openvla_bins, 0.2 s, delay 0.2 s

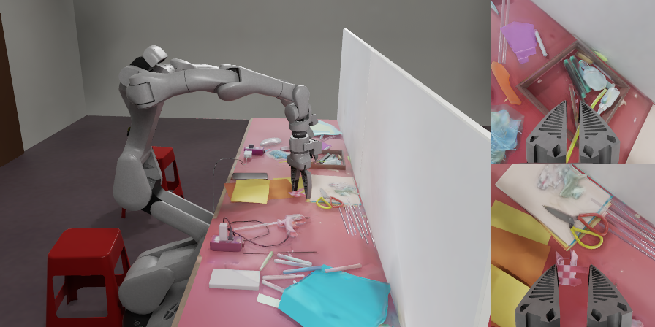R 224 114 1868, 7 92 38, 51 29 -81, 77. L 342 -35 2364, 37 84 41, 57 15 -81, 29. Camera 810, 0 -94 -34

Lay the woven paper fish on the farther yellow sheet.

128 128 128 128 128 128 143 129 130 129 128 128 128 62
